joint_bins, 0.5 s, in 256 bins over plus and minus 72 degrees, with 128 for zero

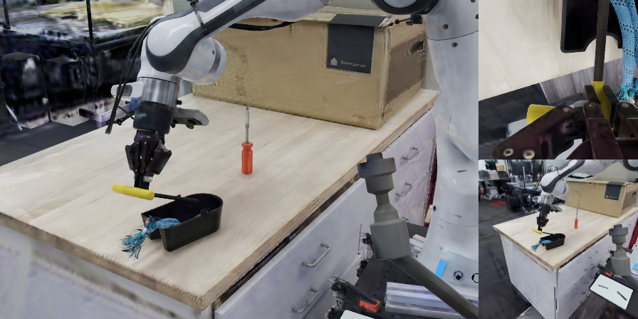R joints 31 20 -11 -107 38 126 -74, 576 307 127, -6 44 -90, -93 29 21, 10. Camera -87 1115 620, 44 -81 -39, -88 -48 0

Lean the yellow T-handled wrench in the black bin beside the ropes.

128 130 128 127 130 131 124 0
